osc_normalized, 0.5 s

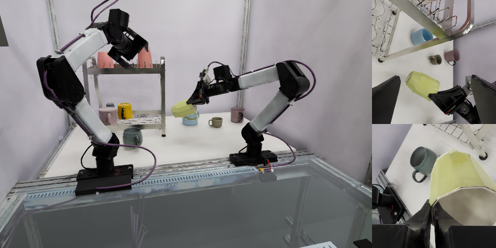R 231 -72 222, 53 80 -27, 54 -56 -62, 4. L 247 152 424, 91 -28 -30, 5 -65 76, 90. Camera -824 188 469, 92 -22 -31, -23 -97 0

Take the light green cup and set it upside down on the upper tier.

[-0.060, 0.114, 0.056, 0.246, -0.101, 0.026, 1.00, -0.090, -0.269, -0.242, -0.317, 0.131, -0.001, -1.00]
